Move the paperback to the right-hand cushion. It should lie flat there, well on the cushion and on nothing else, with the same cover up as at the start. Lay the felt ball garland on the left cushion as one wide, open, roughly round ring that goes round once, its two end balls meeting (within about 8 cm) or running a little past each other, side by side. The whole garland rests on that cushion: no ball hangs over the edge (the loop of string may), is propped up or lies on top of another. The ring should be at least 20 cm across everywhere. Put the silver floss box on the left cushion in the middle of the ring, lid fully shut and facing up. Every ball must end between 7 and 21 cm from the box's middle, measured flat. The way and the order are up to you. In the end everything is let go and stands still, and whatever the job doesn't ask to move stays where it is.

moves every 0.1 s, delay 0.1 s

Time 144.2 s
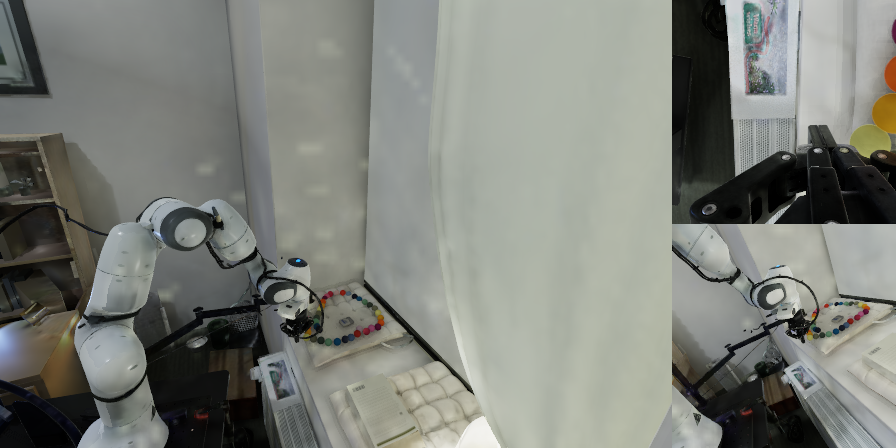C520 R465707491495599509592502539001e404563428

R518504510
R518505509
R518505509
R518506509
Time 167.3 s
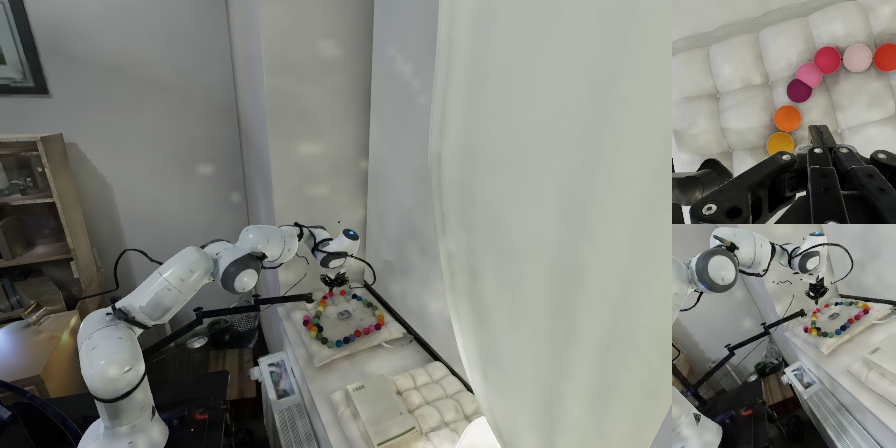C520 R496689551478591536597519513001e426602446

R501534515500509500498
R502533514500506500498
R502531512500505499498
R503530511501505499498
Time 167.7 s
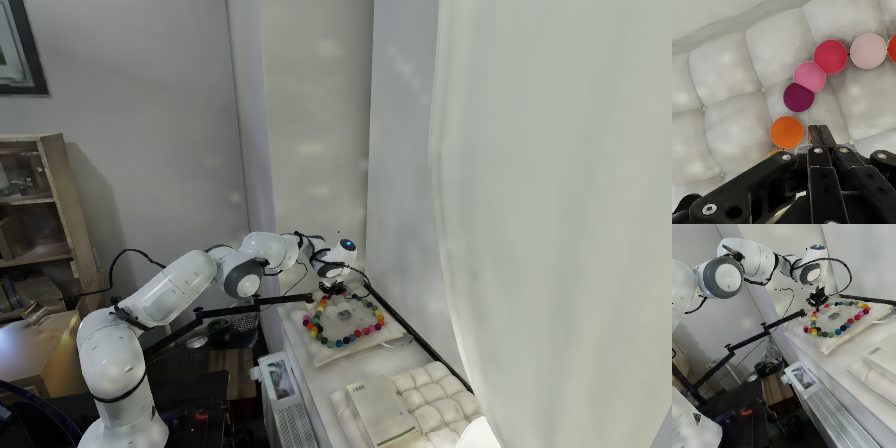C520 R494700553478591536598521507001e426607448

R498521512501504498498
R492511512501504498498
R493502511501503498498
R489499510501503499498
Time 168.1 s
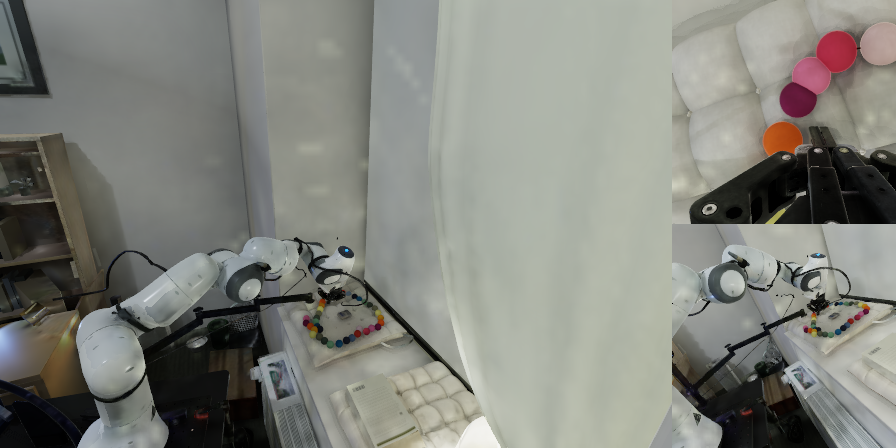C520 R493707555479591537598520506001e426611450

R488499506500503500498
R486499504500504500498
R488499502500504500498
R487499501499504500498
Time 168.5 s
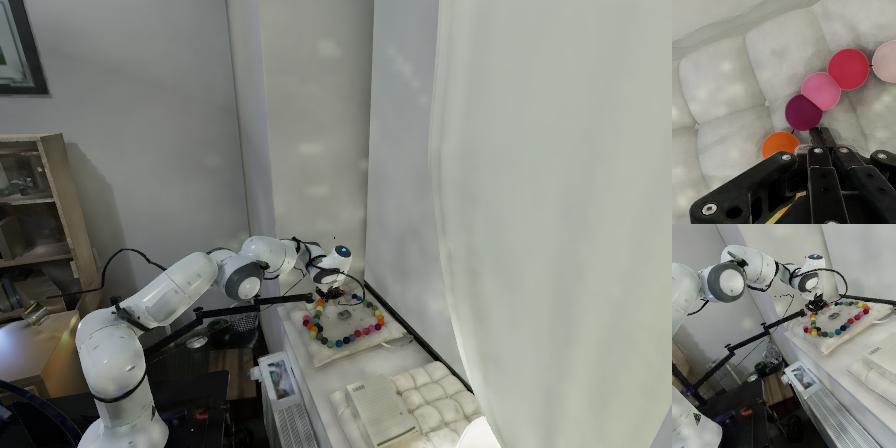C520 R491707557480590537598519506001e425610451

R486499501499503500498
R485499501499503500498
R485499501499503500498
R487499501500503500498
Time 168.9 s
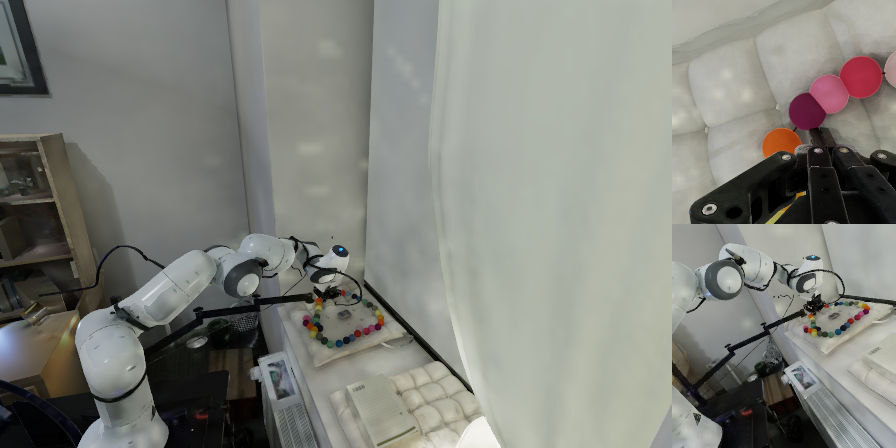C520 R488707557480591537598519506001e424608451

R490499500500503500498
R493499499500504500498
R494499499500503500498
R495499499500503500498
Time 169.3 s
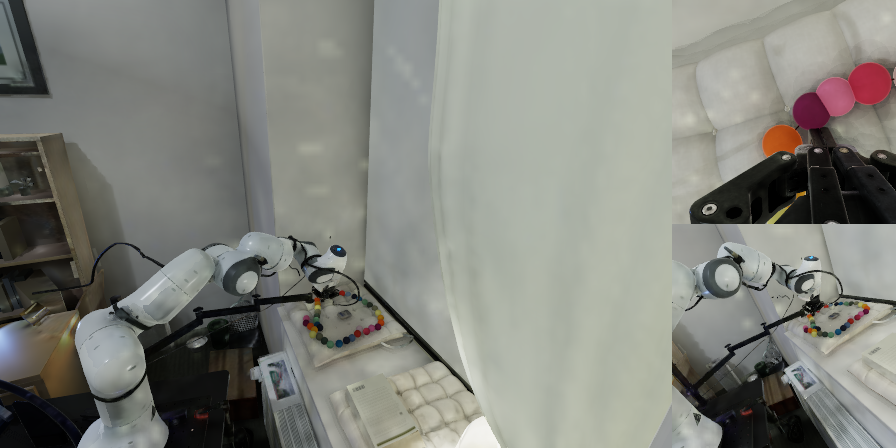C520 R487707558480591537598519506001e423606451

R495499499
R496499500
R498499500
hold
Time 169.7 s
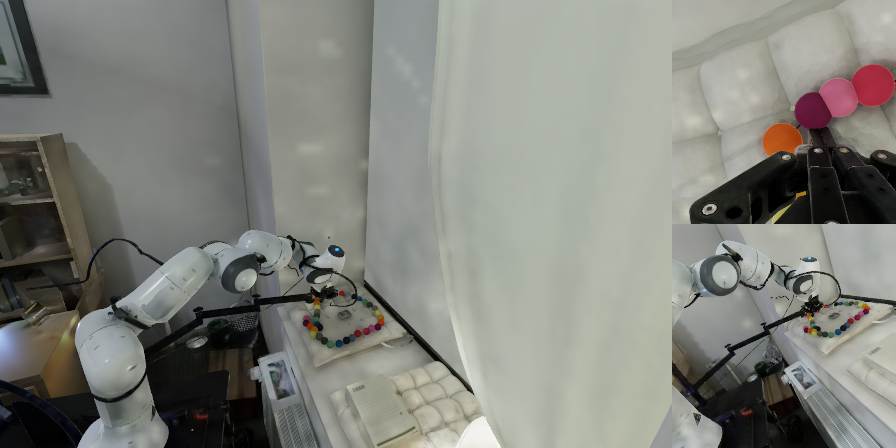C520 R485707557481591538598519504001e423604451

hold
R502499501
R502499501
R502499501
R502499501
R502499501
R502499501
R502499501
R500499503
R498499506
R496499507
R495499510
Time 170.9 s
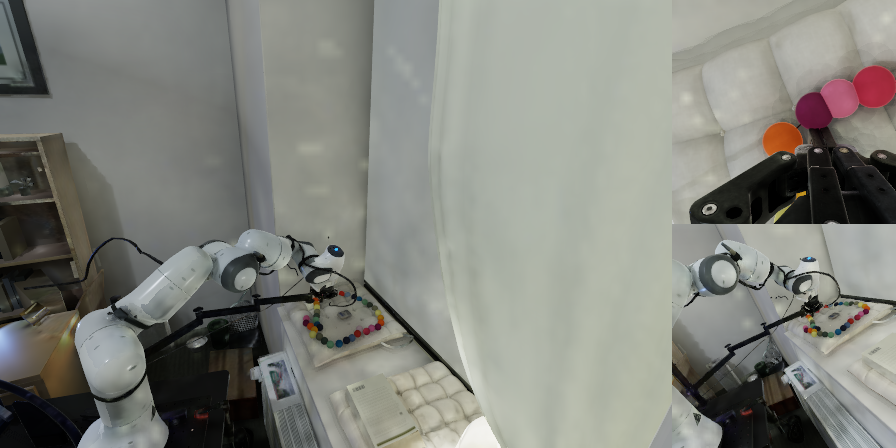C520 R485707557481591538598519503001e422604451

R494499511
R495500510
R497500508
R499501506
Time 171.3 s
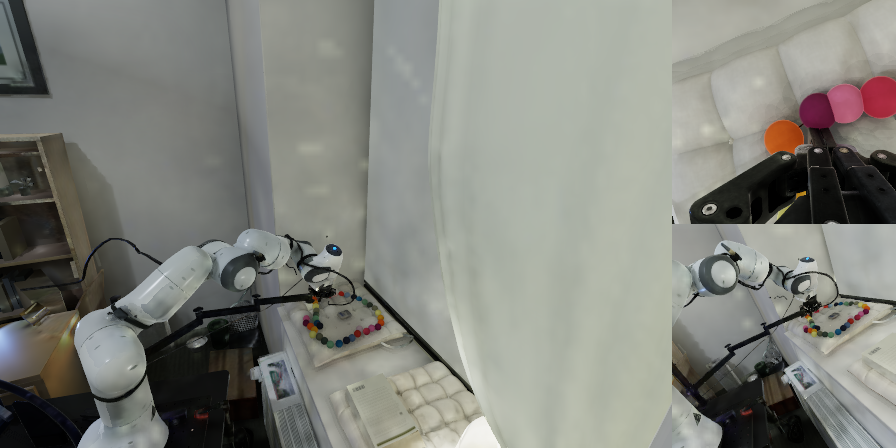C520 R483707559481591538598519503001e422604451

R501501504
R501501504
R501501504
R501501504
R501501504
R501502503
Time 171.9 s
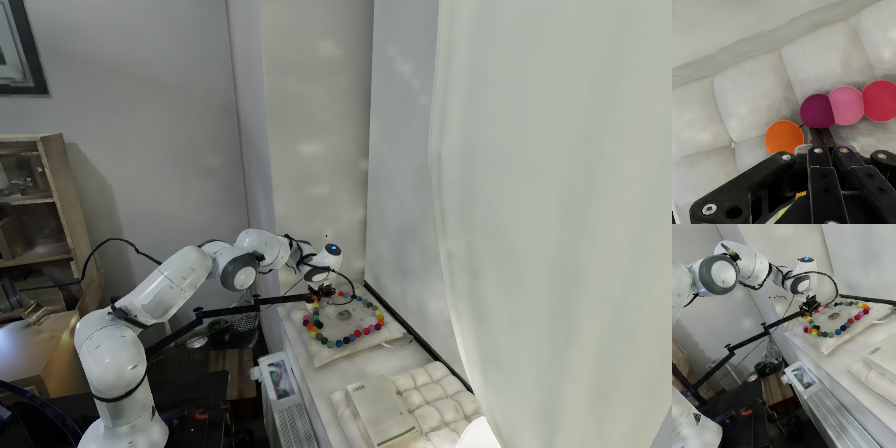C520 R483706560481591538598519503001e421604452

R501503502
R501503501
R501503501
R501502500
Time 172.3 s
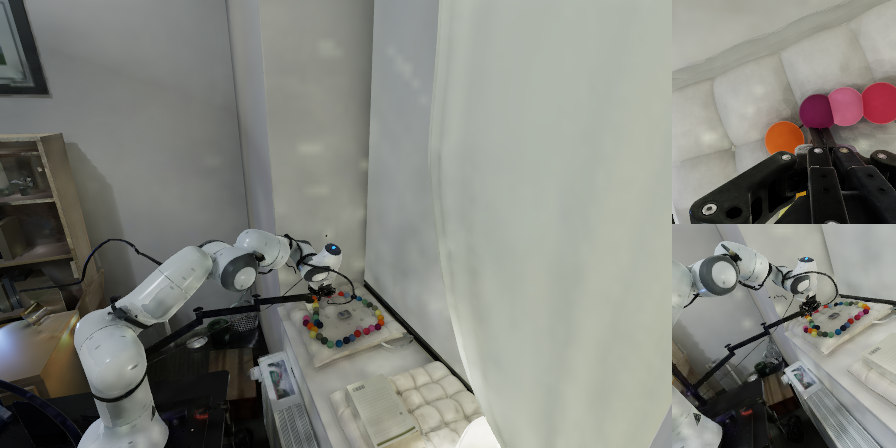C520 R483706560481591538598519503001e421604452

hold
hold
hold
hold
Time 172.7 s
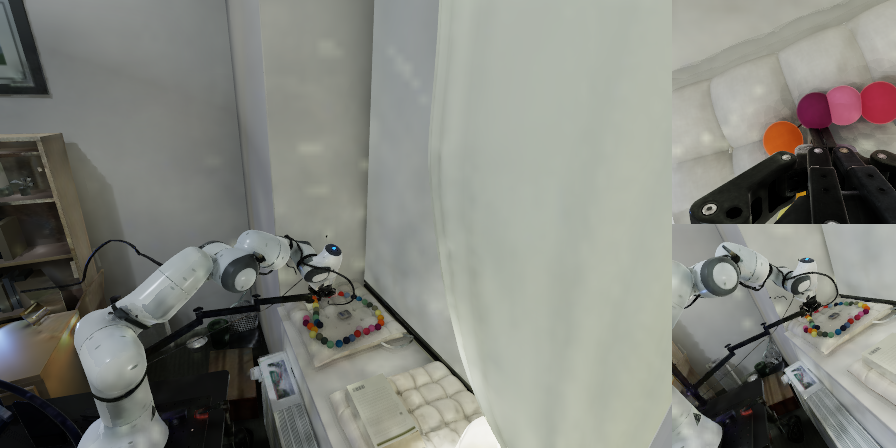C520 R483707561481590538598519503001e422605452

R504494495
R509489491
R513475485
R515462478
R513449472498494500540
R510441467498490499540
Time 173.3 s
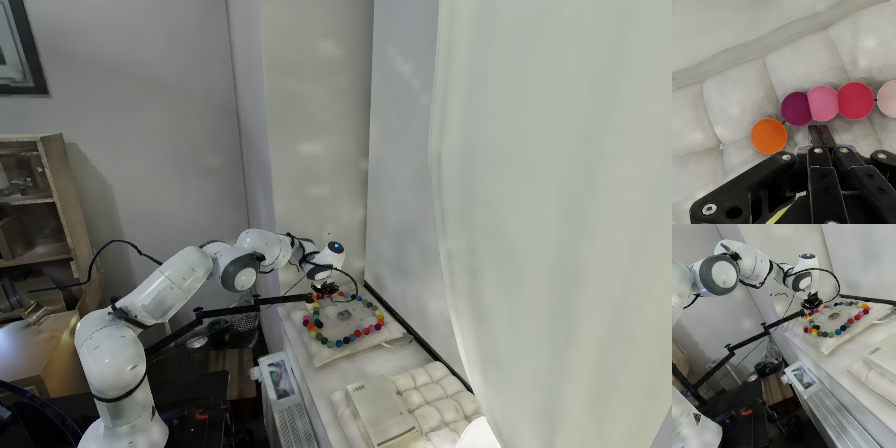C520 R487702559482590539598518502003e422603451

R506442465497482496540
R503446463497476494540
R501452463497472493540
R500455464497471493540
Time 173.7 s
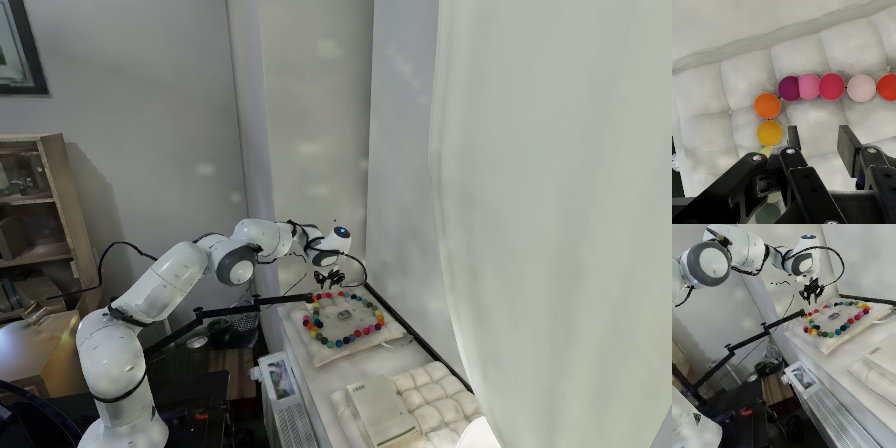C520 R491685553481591536598514516037e422595446

R500456465498470493540
R500456466498470493535
R501455467498470493525
R501454467498470493516
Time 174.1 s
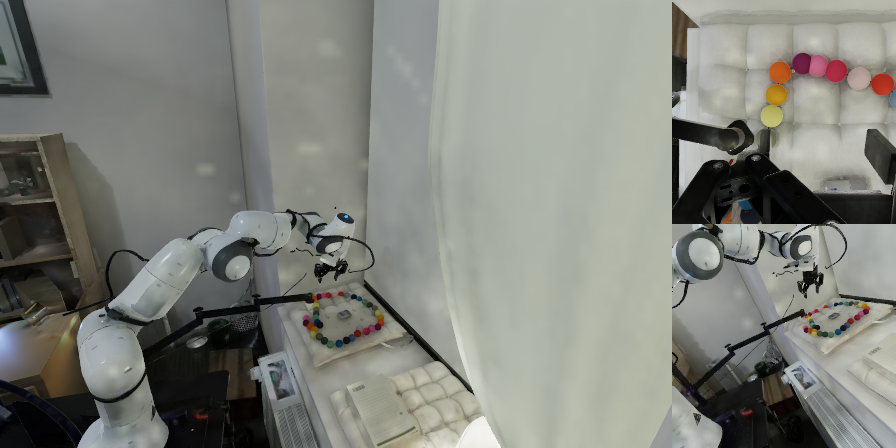C520 R493672545479593529591507541074e422590443

R501454467499470492507
R502455468499470492500
R500458469498469493500
R499460470498469493500
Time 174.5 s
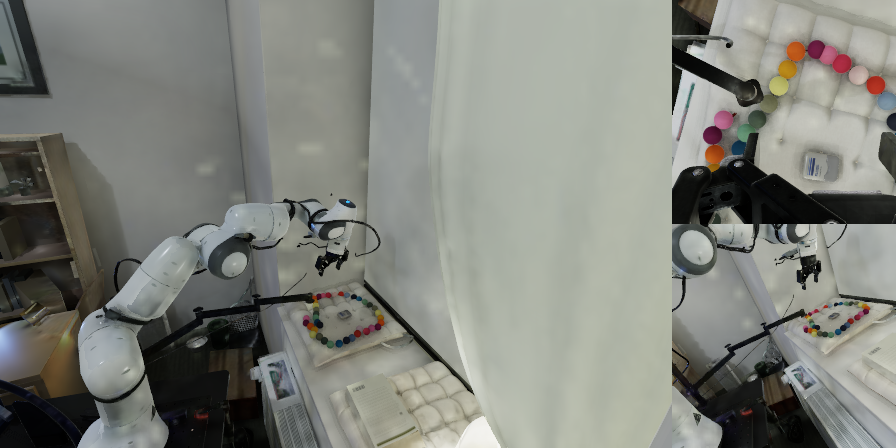C520 R495659538480595524577500564086e422586440

R498464473498470493500
R498468475498470493500
R496471476498470492500
R496473477498470492500
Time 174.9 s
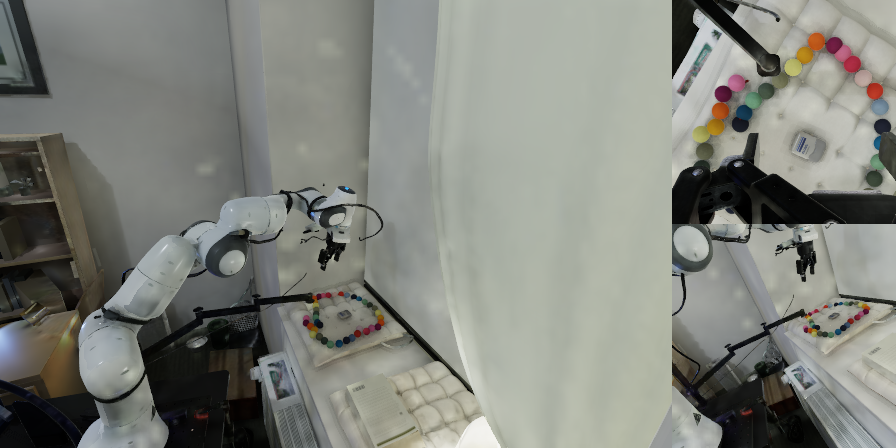C520 R495649533482597518556496583086e421583438

R495474477498470493500
R494474476498470493500
R494474475498470493500
R495473475498470493500
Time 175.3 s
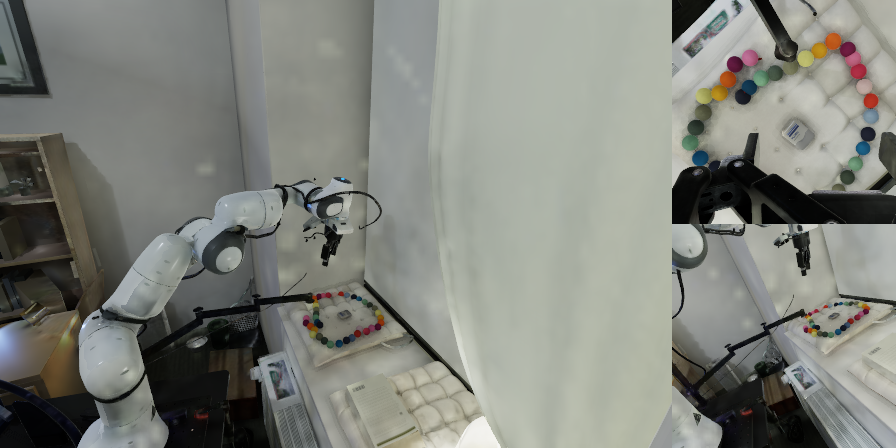C520 R495641529486598513532492595086e419581437

R493474474497469493500
R492475474497469492500
R492475474497469492500
R491476473496470492500
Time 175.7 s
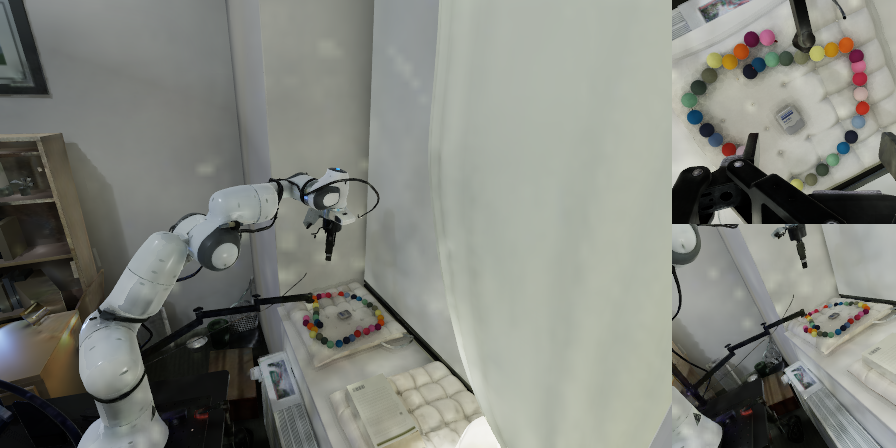C520 R496634526491599510504490599086e417577435

R491477472496471493500
R490478472496471493500
R491483474496476494500
R491487477497480495500
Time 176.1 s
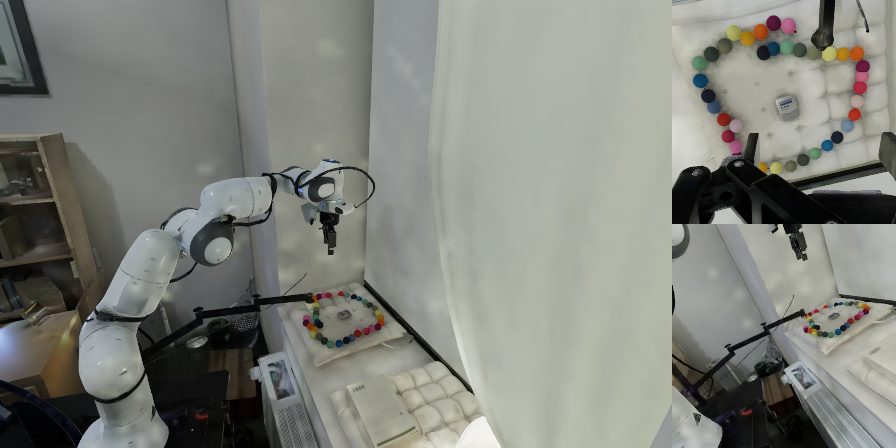C520 R495626523496600508478491597086e414572433

R492493481497486497500
R494498484497490498500
R496501486498493498500
R497502487498495499500
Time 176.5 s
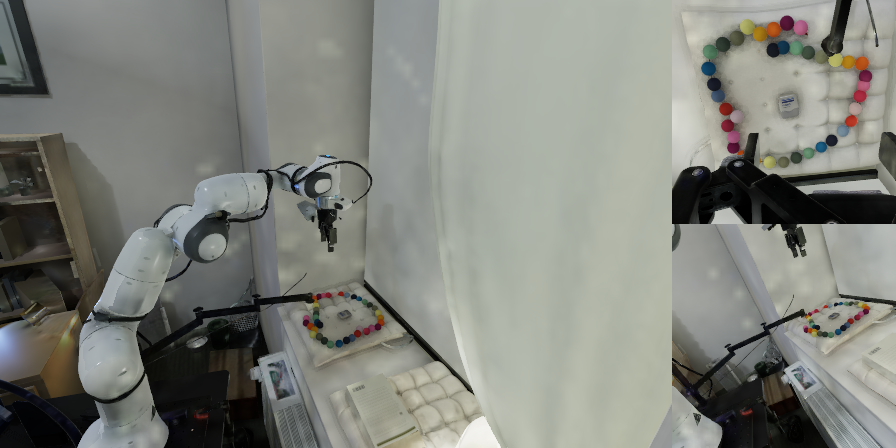C520 R494623520498600507467493594086e412570431

R497502488498496499500
R497501489498496498500
R497501490498497499500
R497502493
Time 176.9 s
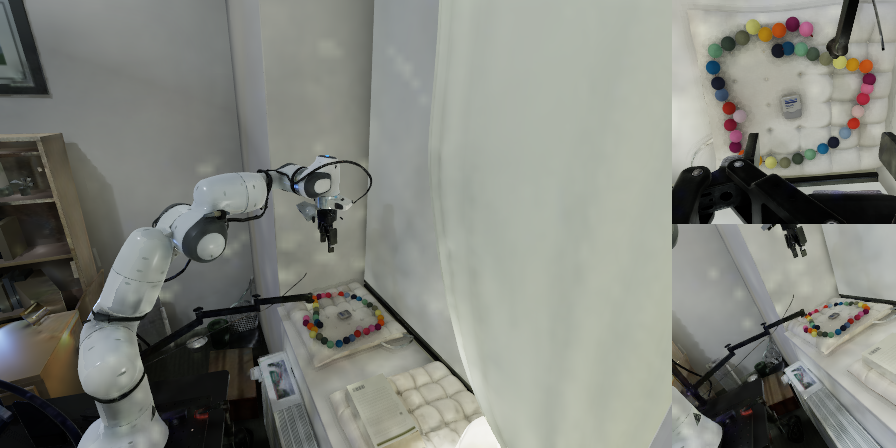C520 R494623519498600506464494593086e412569430

R497504496
R499505499
R500505500
R501503501
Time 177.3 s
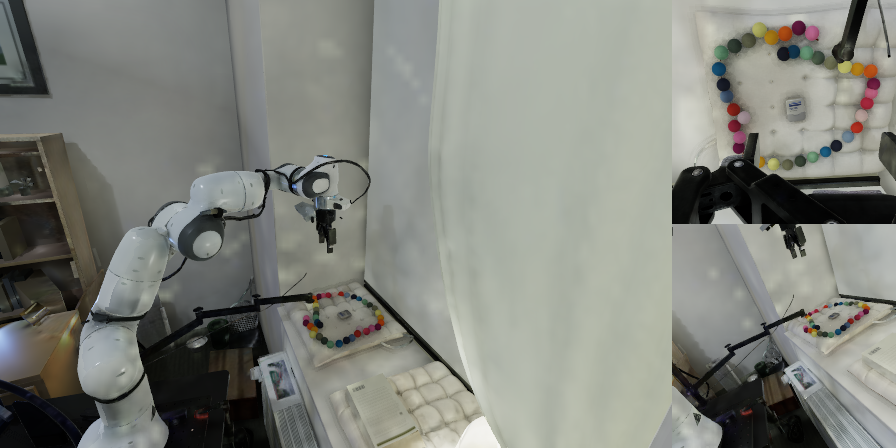C520 R493623517499600505463495593086e411567429

R502500501
R502499501
R502498501
R502498502
R501498502
R501498502
R501499502
R501499502
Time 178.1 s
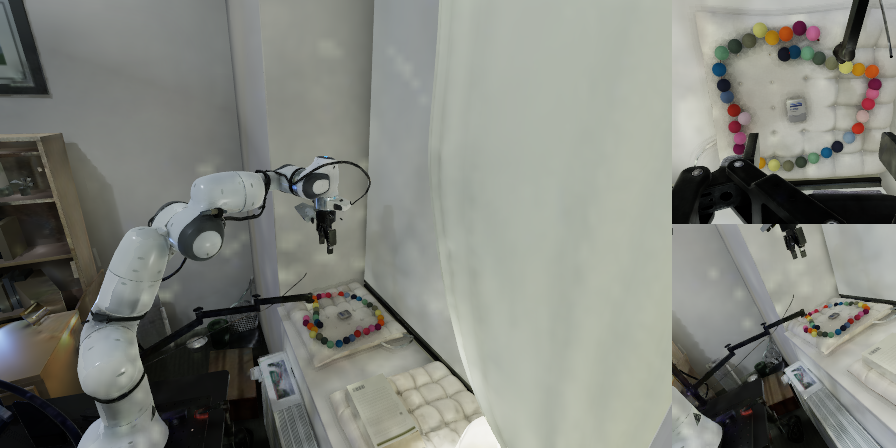C520 R493624517499600505463495593086e411567429

hold
hold
hold
R500502501
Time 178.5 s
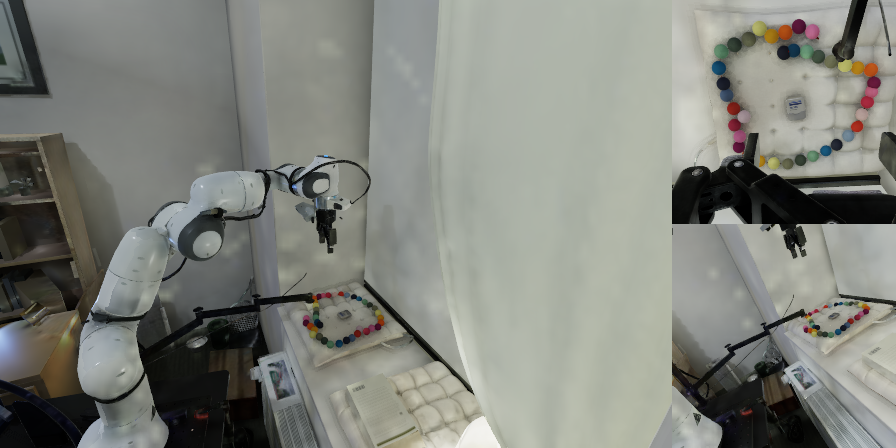C520 R493623517499600505463495593086e411567429

R500502501
hold
hold
hold
hold
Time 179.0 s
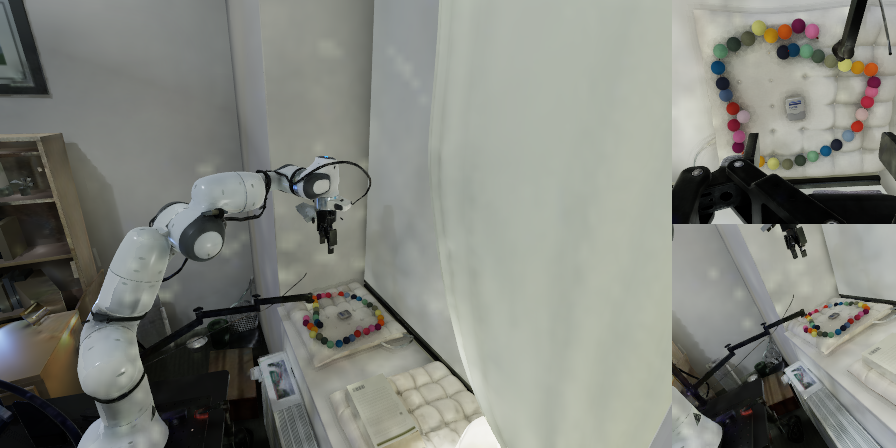C520 R494624517499600505463495593086e411567429

hold
R498499499
R498500499
hold
hold
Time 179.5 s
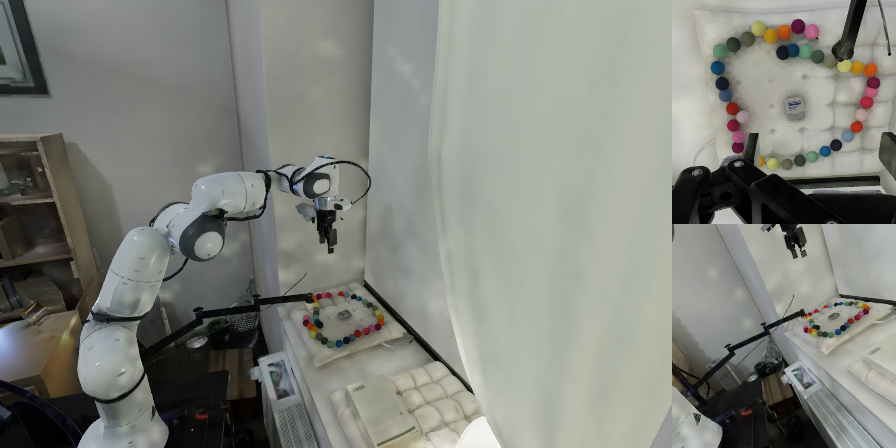C520 R493624517499600505463495593086e411568429

hold
hold
hold
hold
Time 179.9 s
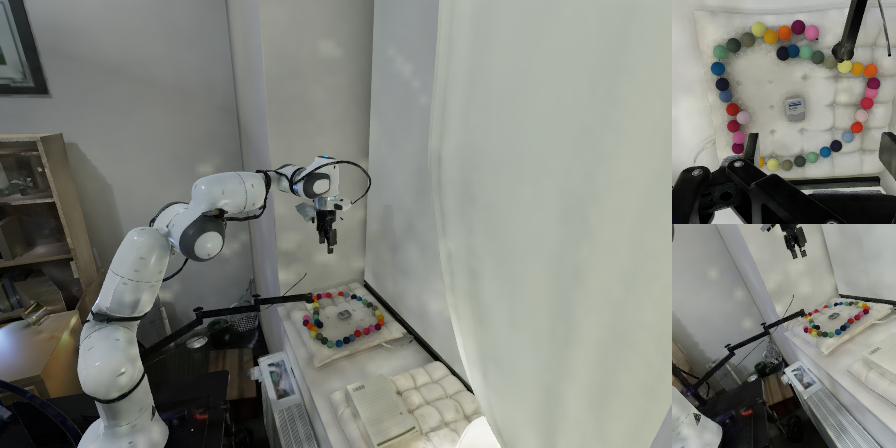C520 R493624517498600505463495593086e411568429

hold
hold
hold
hold
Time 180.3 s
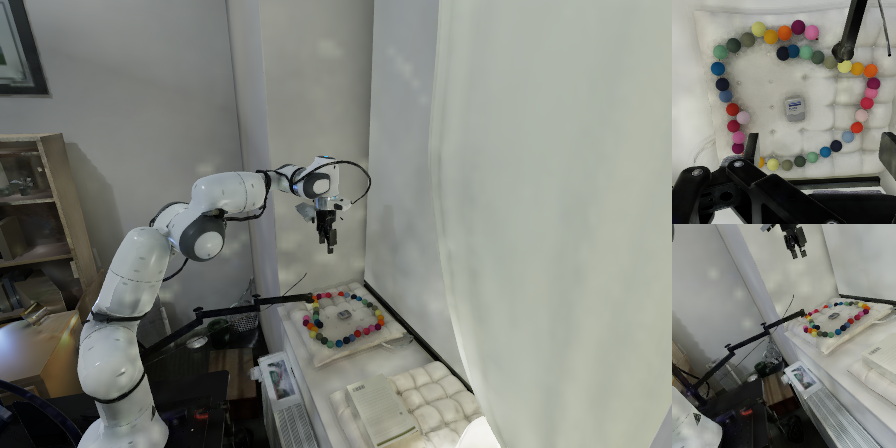C520 R493624517498600505463495593086e411568429

done
